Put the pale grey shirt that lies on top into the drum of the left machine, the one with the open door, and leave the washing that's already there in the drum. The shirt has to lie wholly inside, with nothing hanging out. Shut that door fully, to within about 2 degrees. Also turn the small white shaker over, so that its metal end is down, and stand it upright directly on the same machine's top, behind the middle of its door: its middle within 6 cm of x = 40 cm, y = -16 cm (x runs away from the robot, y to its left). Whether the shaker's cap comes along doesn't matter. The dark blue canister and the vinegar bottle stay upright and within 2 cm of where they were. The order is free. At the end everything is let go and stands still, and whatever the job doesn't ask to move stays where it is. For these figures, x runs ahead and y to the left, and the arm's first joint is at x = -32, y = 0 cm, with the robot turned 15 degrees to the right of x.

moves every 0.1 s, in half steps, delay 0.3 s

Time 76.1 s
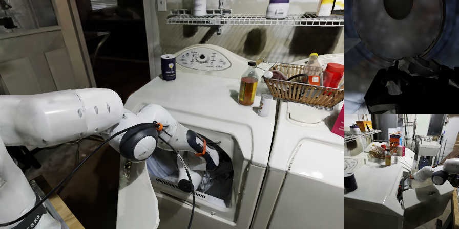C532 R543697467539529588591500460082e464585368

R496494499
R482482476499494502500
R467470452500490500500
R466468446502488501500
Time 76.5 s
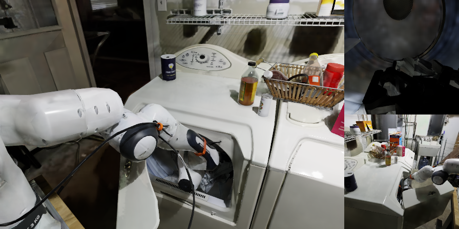C532 R544697467539529588591500460089e465583369

R462458430503488499500e555390486
R458450418504486501500
R451444410504484501500
R456450425504488501500
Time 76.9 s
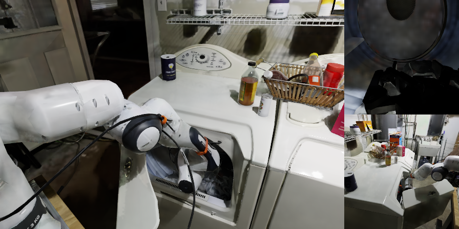C532 R541695464536530589593499463089e468577369

R457446424503488502500
R457444419504486501500
R458442410504484501500
R470450423504488501500
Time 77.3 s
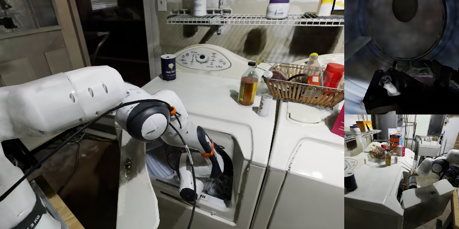C532 R536690452529529591595499469089e474564365

R476448417504488501500
R477446415504488501500
R477444408504486501500
R481450423504490501500
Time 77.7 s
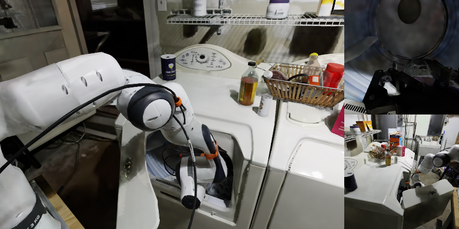C532 R533685443524529593597500475089e477556363

R483448420504490501500
R482446419504488501500
R480444410506486502500
R485450425506490502500
